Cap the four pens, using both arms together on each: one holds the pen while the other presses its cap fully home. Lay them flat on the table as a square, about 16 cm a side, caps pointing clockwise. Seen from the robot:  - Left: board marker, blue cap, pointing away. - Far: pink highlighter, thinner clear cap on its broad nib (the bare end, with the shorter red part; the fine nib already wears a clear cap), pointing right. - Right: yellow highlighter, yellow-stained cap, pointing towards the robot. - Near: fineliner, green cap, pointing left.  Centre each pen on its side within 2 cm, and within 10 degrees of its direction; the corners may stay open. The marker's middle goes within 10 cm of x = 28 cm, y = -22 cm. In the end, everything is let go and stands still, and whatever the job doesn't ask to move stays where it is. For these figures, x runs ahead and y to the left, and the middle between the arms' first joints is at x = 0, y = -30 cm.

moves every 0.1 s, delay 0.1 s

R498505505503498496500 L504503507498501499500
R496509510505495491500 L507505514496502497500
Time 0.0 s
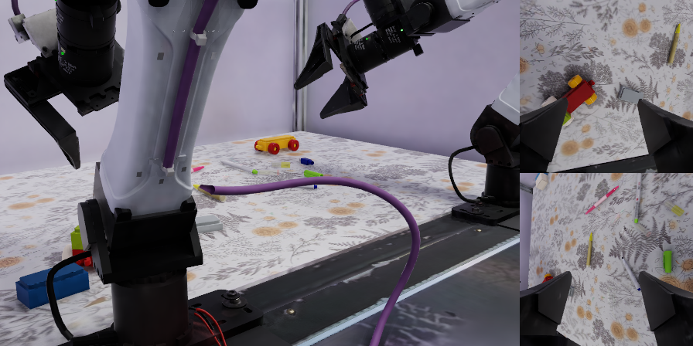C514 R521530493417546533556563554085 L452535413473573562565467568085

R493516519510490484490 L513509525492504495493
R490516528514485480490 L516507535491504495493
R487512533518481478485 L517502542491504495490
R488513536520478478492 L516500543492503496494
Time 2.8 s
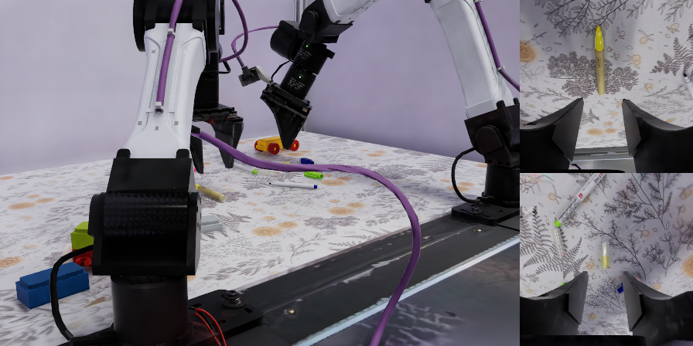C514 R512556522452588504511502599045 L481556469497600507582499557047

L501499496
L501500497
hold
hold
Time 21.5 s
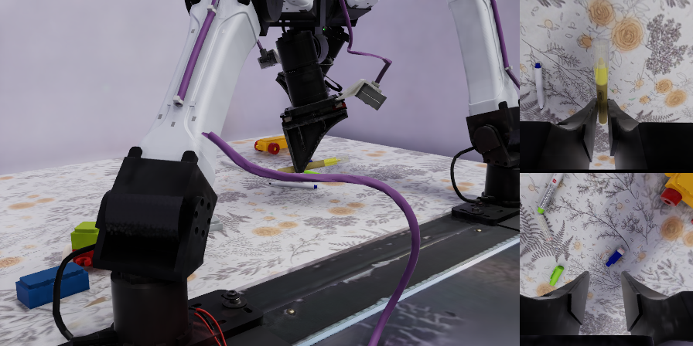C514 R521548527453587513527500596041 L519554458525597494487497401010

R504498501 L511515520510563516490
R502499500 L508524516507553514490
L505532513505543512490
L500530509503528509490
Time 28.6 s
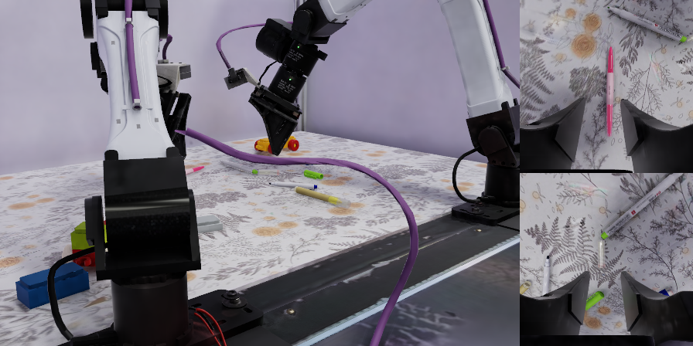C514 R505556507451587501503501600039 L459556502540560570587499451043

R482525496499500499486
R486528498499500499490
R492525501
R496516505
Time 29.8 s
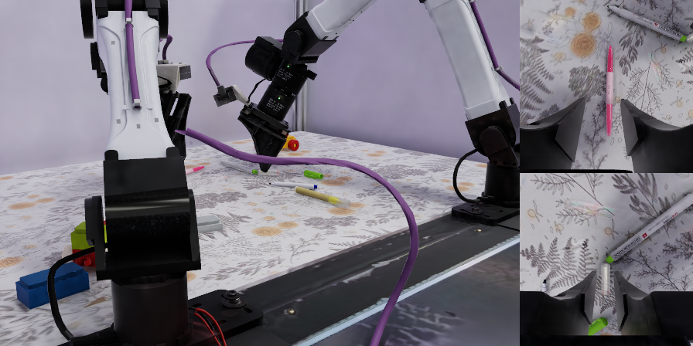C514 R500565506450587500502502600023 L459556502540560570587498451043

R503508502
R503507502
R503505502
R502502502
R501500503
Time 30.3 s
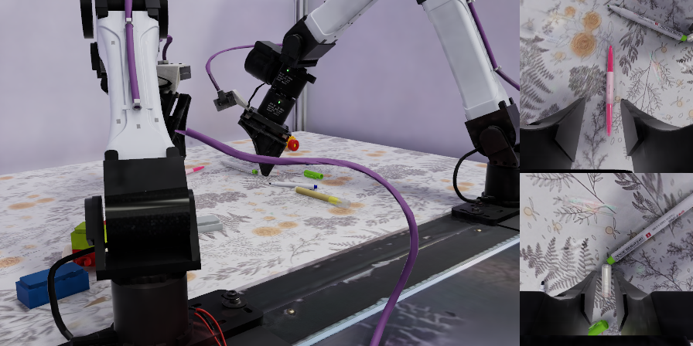C514 R500567505451587499502503600023 L459556502540560570587499452043

R501500503
R501500502
R501500502
hold
R501500501501501500476
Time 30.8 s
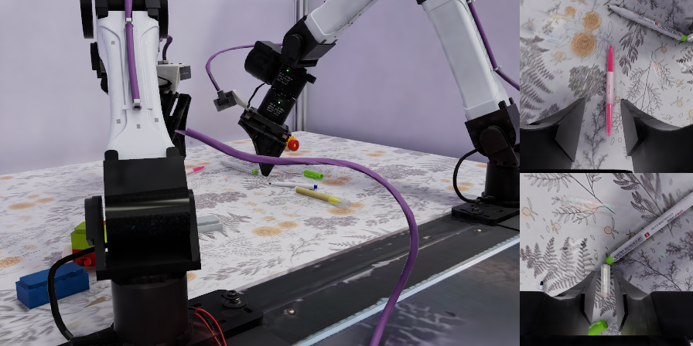C514 R500567506451587499503502600023 L459556502540560570587499452043

R500500500500500500476
R500500500500500500485
R501500499500500500490
R500500499500500500490
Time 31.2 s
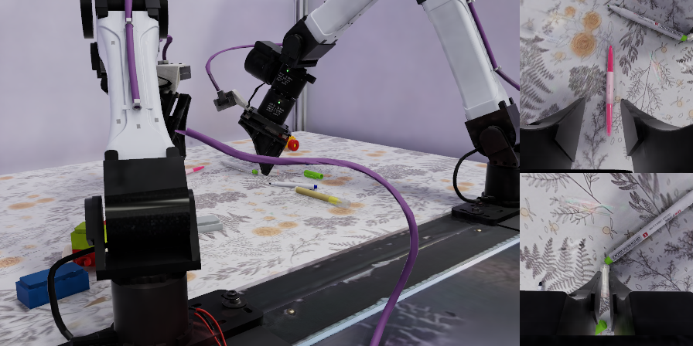C514 R500567506451587500503502600010 L459556502540560570587499452043

R501500499500500500490
R501482500
R501465500
R505446496 L504505503499501500500
R509427494 L508510506
R516428490502500503490 L514518511499502501489
R523439486502500503490 L520526516499503501489
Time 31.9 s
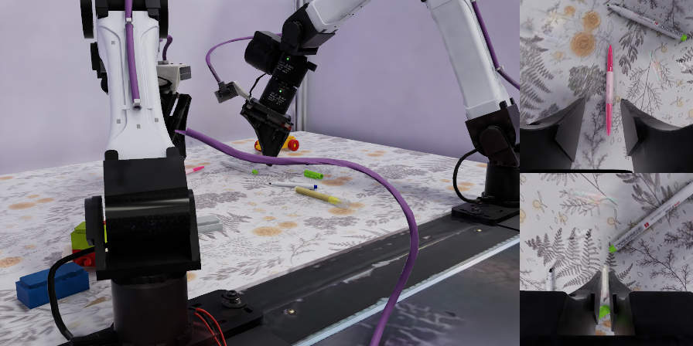C514 R502559505454589499503503600010 L459557502540560569587498451042

R525459484 L518530515500503501491
R525478484 L511532512
R519490488 L502527508
R512492493 L498521507
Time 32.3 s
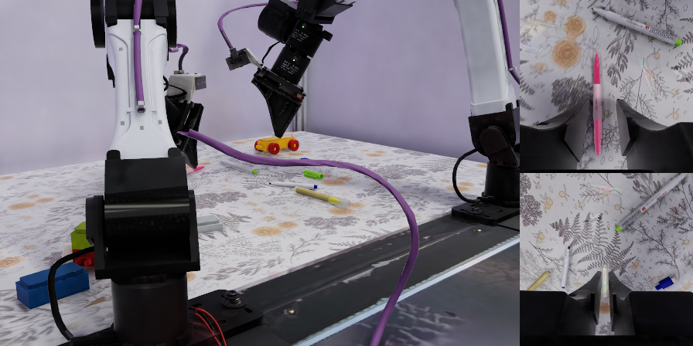C514 R507548501452588500503501600010 L465561504542561567586499448033

R506489497 L497521505
R504488499 L497524503
R504488499 L497524502
R504488499 L498523502
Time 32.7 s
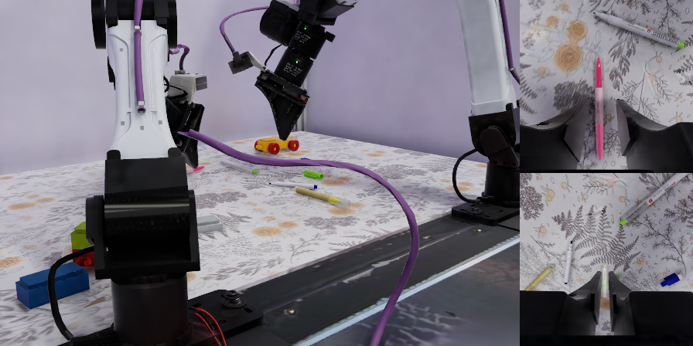C514 R509548500453588499503503600010 L465561506541560569585500448033

R503488499 L497522502
R502491500 L498521502
R501495500 L498521502
L498520501
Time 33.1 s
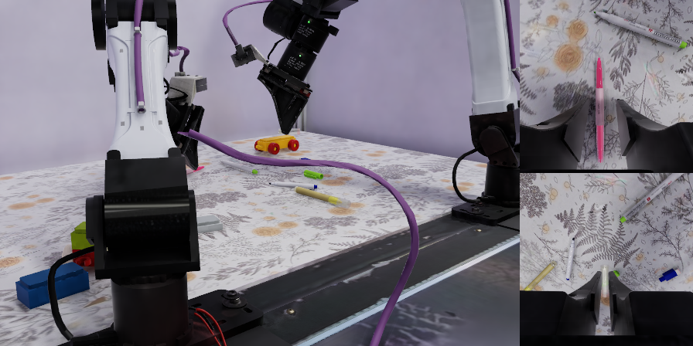C514 R510545500452588500503502600010 L465562506541560569585501448033

L498512501
R498500501 L498505500
R498500501 L498505499
R498500501 L499505498
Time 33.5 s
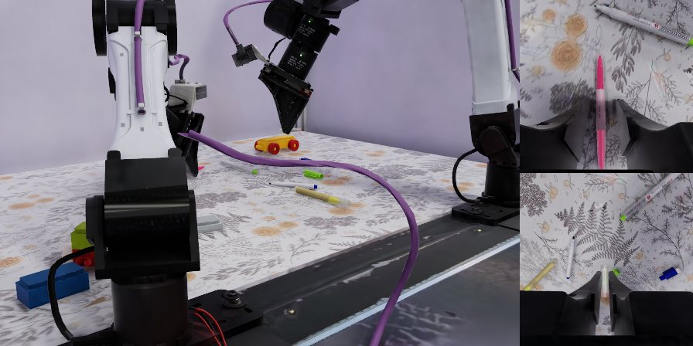C514 R510545500452588500504502600010 L465566506541560569586500448033

R498500501 L499505498
R498500500 L499505498
R497500500 L499505498
R497500500 L499505498
R498500500 L499505498
R498500501 L499505498
R498500501 L499505498
R498500501 L499505498
R498500501 L499505498
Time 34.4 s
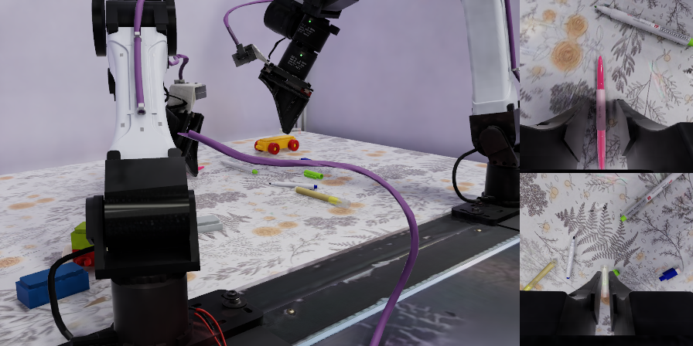C514 R510545500452588500503502600010 L465566507542559569586500448033

R498500501 L499505498
R498500501 L499505498
L499505498
L499505498
L499505498
L499505498
L499505498
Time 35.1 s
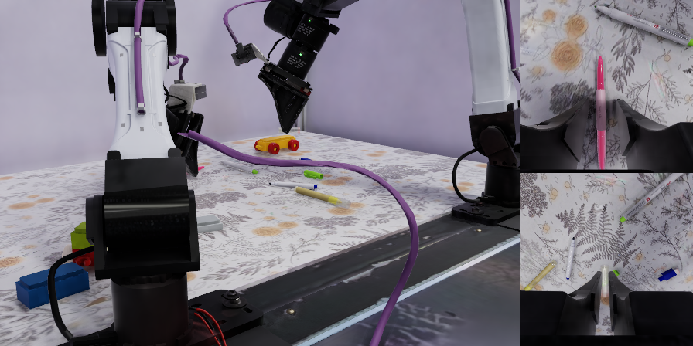C514 R510545500452588500503502600010 L465566507542559569586500448033

L499505498
L499505498
L499505498
L499505498498499500467
L499505498498499500467
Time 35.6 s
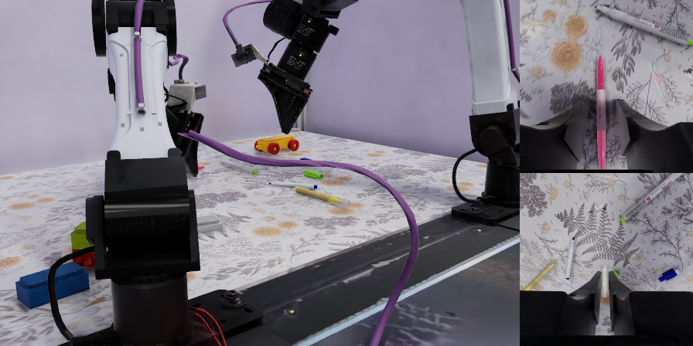C514 R510545500452588500503502600010 L465566507542559569586500448033

L499505498498499501478
L499505497498499501491
L499505497498499501491
L499505497498500501491
L499486497
L500467498
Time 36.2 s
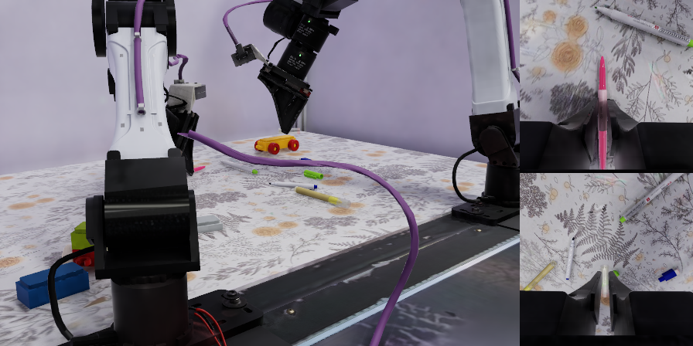C514 R510545500452588500503502600010 L465566507542559569586500448010

R498502495496507499490 L501444492496498499491
R495504490491515498490 L504421489497498496491
R491508483484528495490 L513417473495493489491
R487511476479539493490 L520416456492489483491
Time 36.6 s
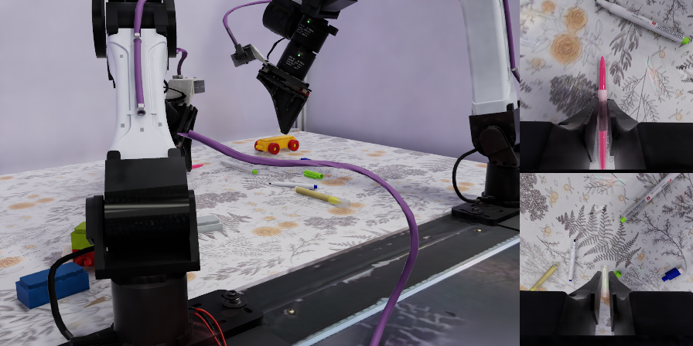C514 R509545500452588500507504600010 L464563505541565564587495450010

R486514469476546490490 L527421439489484478491
R489515466475551489490 L530428432488481475491
R491515467475555488490 L532438430487479472491
R492515468477557487490 L533446429485478471491
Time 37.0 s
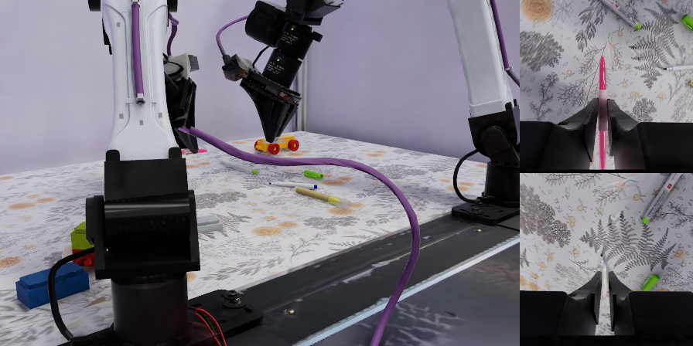C514 R503548493456590498540522589010 L470551488542569559590474466010

R491514469478558487490 L535449430485477470491
R491515469480559487490 L536449430485477469491
R491514469482560487490 L537450429484477469491
R491514469484561486490 L537451429483477470491
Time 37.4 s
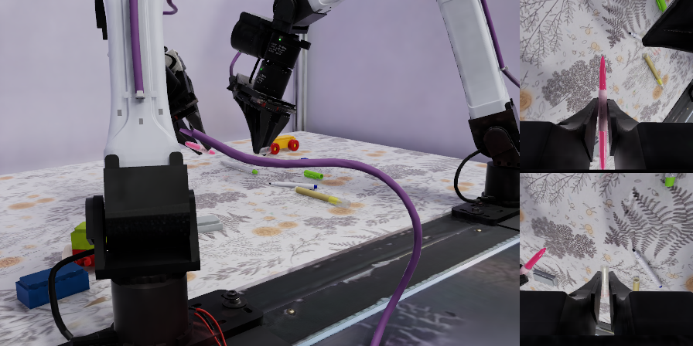C514 R499552483464593497579532553010 L478546465544572553586449497010

R492510466486557487490 L538463433482476470491
R494506464489552488490 L539476434480476470491
R498500469493539490490 L532488460486482476491
R502497476497528492490 L524494488493488482491
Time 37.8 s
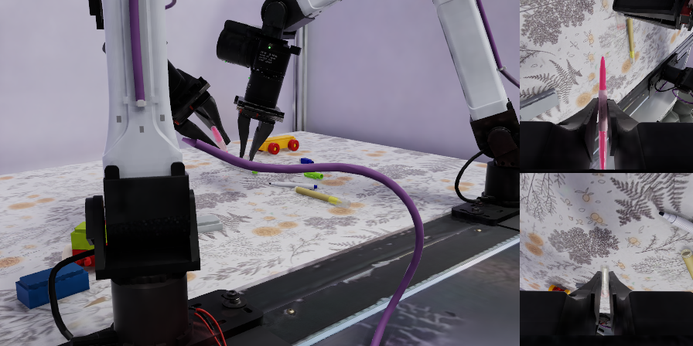C514 R493555470473596499596527500010 L487542441549573548566433535010

R506496487500518493490 L516490510501495489491
R509495494502512494490 L512488516506498493491
R510495498502508495490 L512486512507501494491
R511496500503505495490 L512482509508502496491
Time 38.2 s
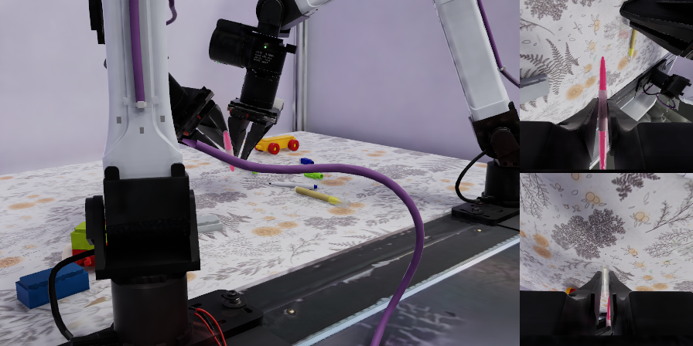C514 R491554465475597499596525483010 L489544439550573546556432548010

R511497500503503496490 L511481507508503496491
R510496501503502496490 L511481505508504496491
R510496501503502496490 L510481505508504497491
R510496501503501496490 L510481505508504497491
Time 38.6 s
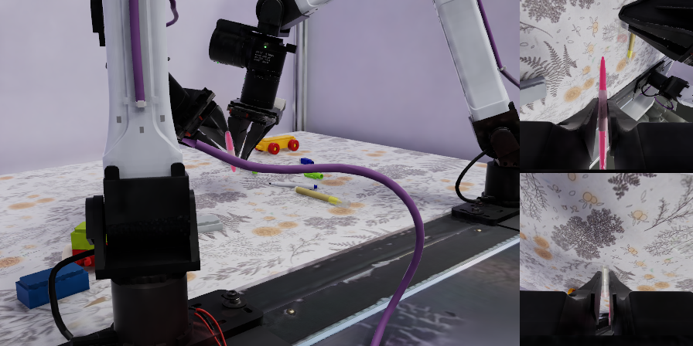C514 R491554465476597500595523480010 L490545440551573547554431548010

R509497500503501497490 L509481505508503497491
R507496500502501498490 L506483504507502498491
R504495500 L503485503506501499491
R502496501 L500489502504500500491
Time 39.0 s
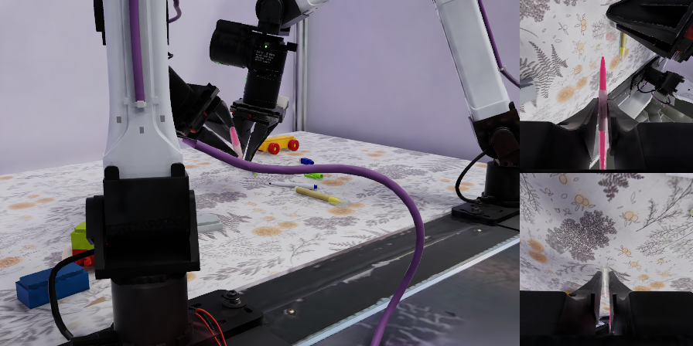C514 R493554464480598502596520480010 L492542441554569548554428544010

R501498501 L500495501
hold
L499502500
L499502500
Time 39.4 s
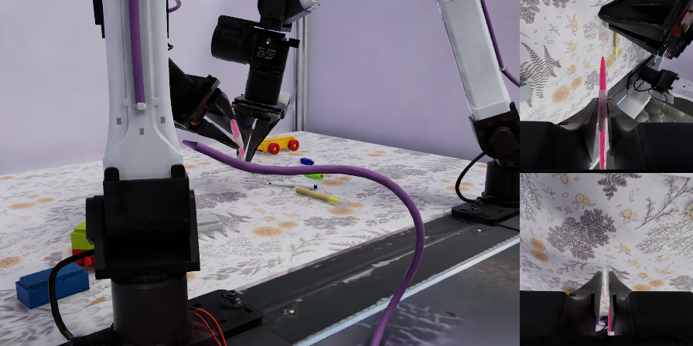C514 R494553465479598503596521480010 L492540442554567550553426541010

L499502500
L499502500
L499502500
L499502500
L499502500
L499502500
L499502500
L499502500
L499502500
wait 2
R501500495
R501500491
R501498489
R501496486
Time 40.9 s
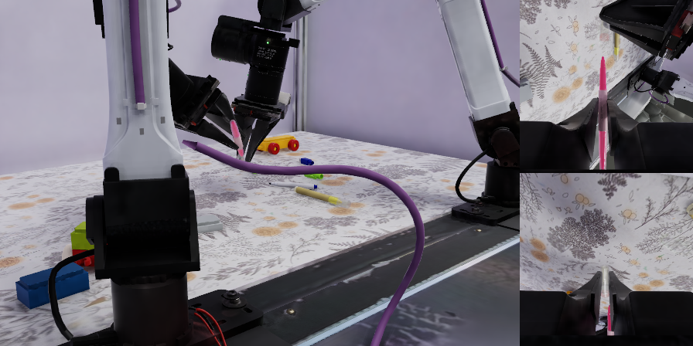C514 R494553464479598503596521479010 L492540442554568550554427541010

R501496488
R501496492
R502496495
R502497497
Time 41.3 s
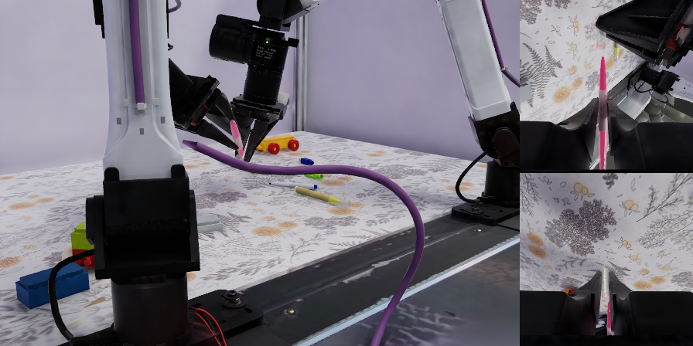C514 R493553462479598502596521480010 L492540442554568550554427542010

R502497497
R502497497
R502497497
R501498497
